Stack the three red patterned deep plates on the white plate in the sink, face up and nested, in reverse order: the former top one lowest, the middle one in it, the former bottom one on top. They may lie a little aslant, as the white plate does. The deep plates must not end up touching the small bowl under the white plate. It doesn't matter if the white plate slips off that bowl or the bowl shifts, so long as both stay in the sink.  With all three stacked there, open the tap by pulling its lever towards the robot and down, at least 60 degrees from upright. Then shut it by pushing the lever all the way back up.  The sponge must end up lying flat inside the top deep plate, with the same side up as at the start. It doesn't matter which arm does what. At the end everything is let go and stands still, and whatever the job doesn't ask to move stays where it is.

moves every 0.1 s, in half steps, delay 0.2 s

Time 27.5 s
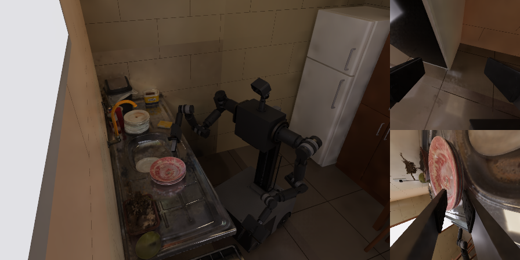C534 R463768585486559420511581558021e504778670 L574864476442568455439500579086e676813547 E488530

Re493498510
hold
hold
hold
R498510490
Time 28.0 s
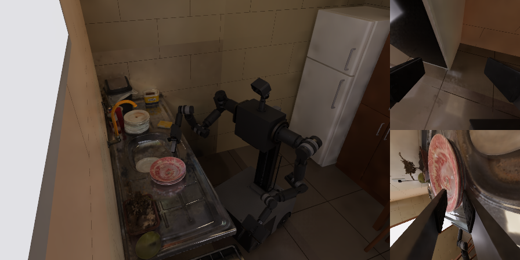C534 R463768583486559421511581558021e503778670 L574864476442568455439500579086e676813547 E488530

R496520480
R496524476
R495526473
R495518478e495496506
R497508483e489492508
R497506488
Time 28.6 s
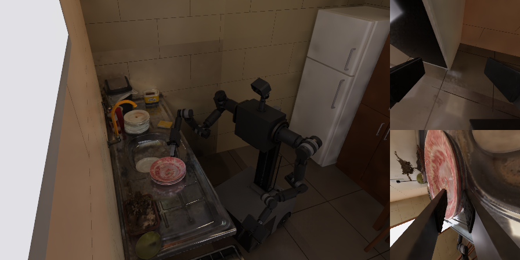C534 R462774577486559421511581558021e504779670 L574864476442568455439500579086e676813547 E488530

R499504488
R498502495
hold
hold
hold
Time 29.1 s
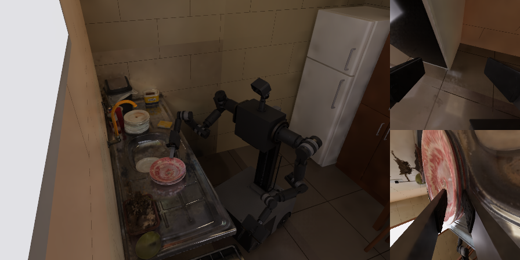C534 R461775575485559421511581558021e504778671 L574864476442568455439500579086e676813547 E488530

R500498500502500501479
R500498500502500501479
hold
hold
hold
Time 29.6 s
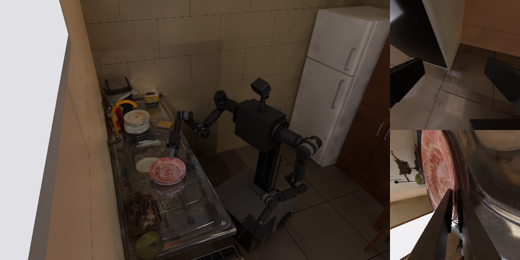C534 R461775575485559421511581558006e504778671 L574864476442568455439500579086e676813547 E488530

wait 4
R502500510496500500496
R504500520488500501496
R505490522484500501496
R503478521483500503496
R499454515480500504496
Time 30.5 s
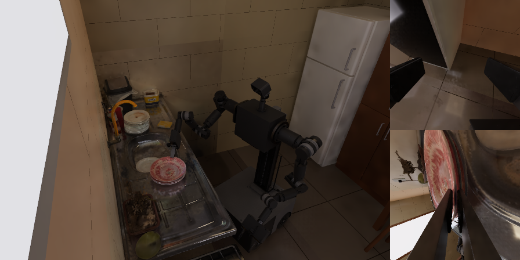C534 R462774577485555418510583554005e505782673 L574864476442568455439500579086e676813547 E488530

R498434508476500504497
R481444522480502504497
R467460537486500502497e478498532
R445480558493500501497e468492544
R427494573
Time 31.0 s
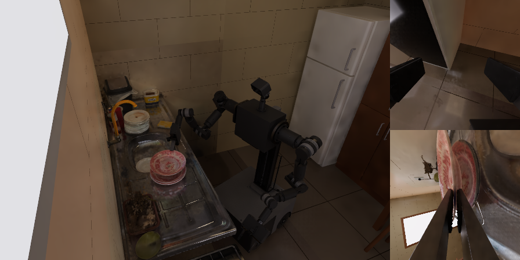C534 R460763582484539409507592539004e505786678 L574864476442568455439500579086e676813547 E488530

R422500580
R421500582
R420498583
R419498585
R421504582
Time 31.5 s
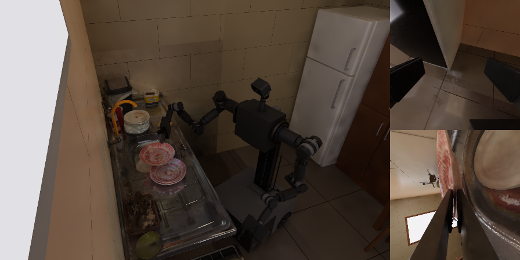C534 R440762603484538409506593537004e496782690 L574864476442568455439500579086e676813547 E488530

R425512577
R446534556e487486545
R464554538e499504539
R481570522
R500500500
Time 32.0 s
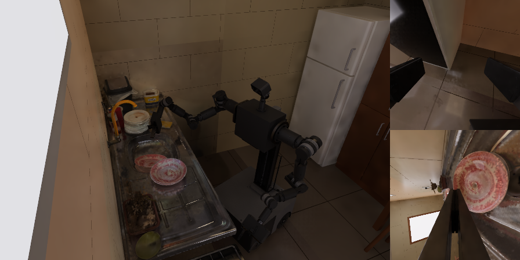C534 R422767621483536408505593536000e490777701 L574864476442568455439500579086e676813547 E488530

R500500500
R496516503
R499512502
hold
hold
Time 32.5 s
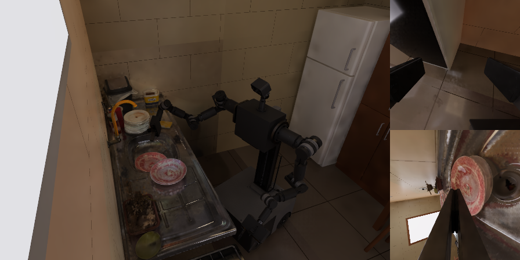C534 R421774624483537409506593537000e491779704 L574864476442568455439500579086e676813547 E488530

hold
R502508501504498502520
R506516501506496501520
R513532502512494499506
R517548502518492500500
R518554500520490501500
R520554501520490501500
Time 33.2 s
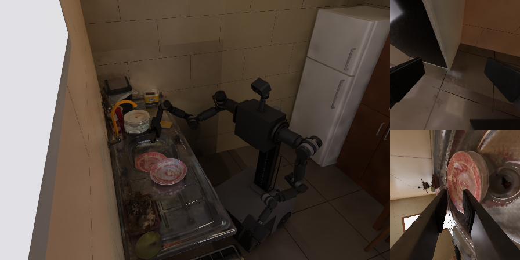C534 R423779623487542410505591542020e491778704 L574864476442568455439500579086e676813547 E488530

R514538502513494500500
R508522502509496500500
R504510500e497494510
Re497496510
hold
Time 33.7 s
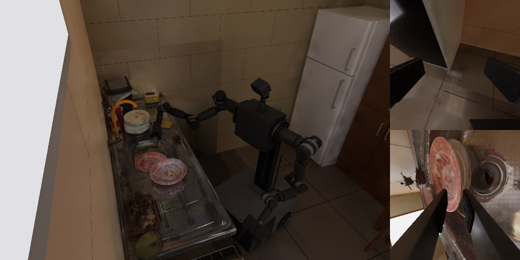C534 R426789624492554416501584554020e491778704 L574864476442568455439500579086e676813547 E488530

hold
hold
R496514489
R495528478
R496536471
R497538470501502498500
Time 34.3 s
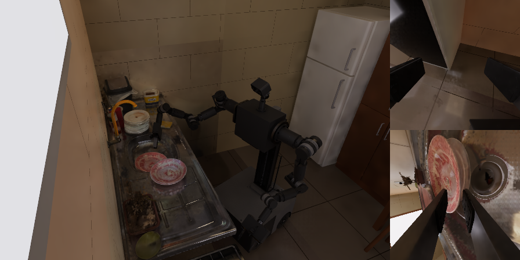C534 R426791622492554416501584554020e491777704 L574864476442568455439500579086e676813547 E488530

R497524474
R499508479
R499502484
R499502488
R501502494
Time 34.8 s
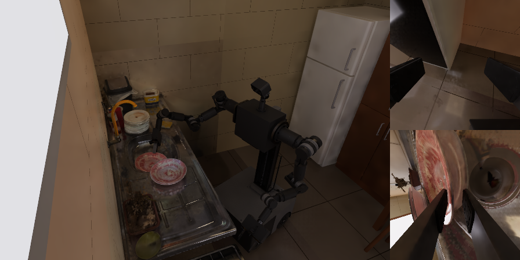C534 R425798616492555417503584555020e492779700 L574864476442568455439500579086e676813547 E488530

hold
hold
hold
R500500500500500500480
R500500500500500500480
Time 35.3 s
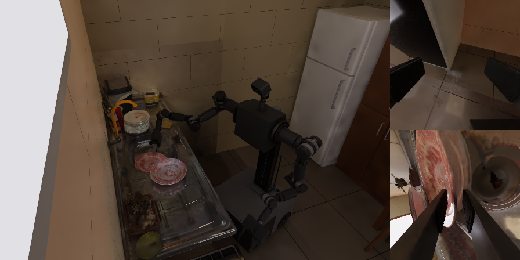C534 R425798615492555417503584555020e492778699 L574864476442568455439500579086e676813547 E488530

R500500500500500500492
R499498502500500500492
R500498500500500500492
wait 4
R499494502494500499492
R500488504490500497492
R498472508484498497493
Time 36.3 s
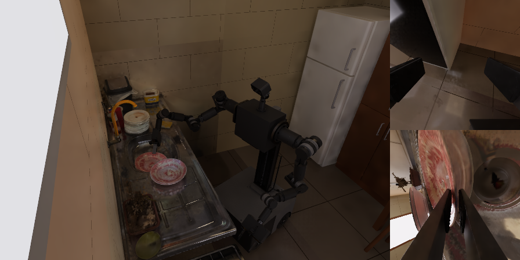C534 R425797614492554416502584554009e492778699 L574864476442568455439500579086e676813547 E488530

R495458511479498499493
R490454515480500499495
R490454517485500499500
R492472512490500502500
R494486504493500501500
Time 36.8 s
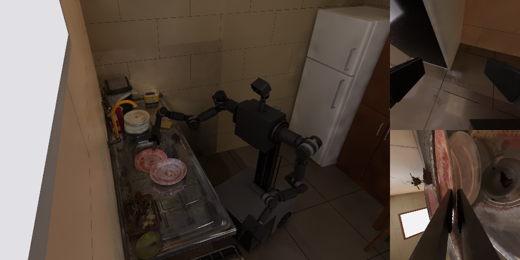C534 R424789618494540409504592540005e492779702 L574864476442568455439500579086e676813547 E488530

R498510495
R498526490
R499526493502500501497e503500508
R501520498e499498511
R500510500
